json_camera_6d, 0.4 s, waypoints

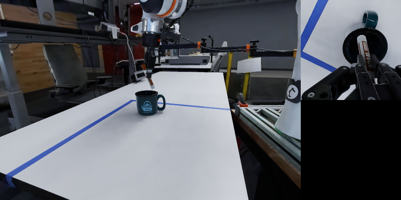R -8 -110 713, -7 96 28, 20 28 -94, 17. Camera 275, -3 -96 -29
{"arm": {"position": [-0.008, -0.110, 0.713], "rotation": [0.978, 0.012, 0.209, 0.197, 0.284, -0.938], "gripper": 0.017}}

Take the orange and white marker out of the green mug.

{"arm": {"position": [0.112, -0.127, 0.736], "rotation": [0.908, 0.290, 0.302, 0.223, 0.275, -0.935], "gripper": 0.000}}
